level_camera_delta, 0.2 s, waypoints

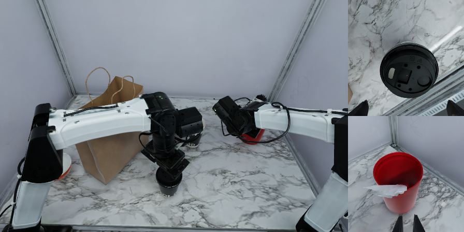R 329 500 548, 63 44 64, 72 -2 -70, 13. L -6 519 343, 4 100 5, 76 0 -65, 88. Camera 682, 3 66 75, 100 -4 0

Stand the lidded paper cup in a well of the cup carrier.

R500500500500500500499 L507523506500501501501
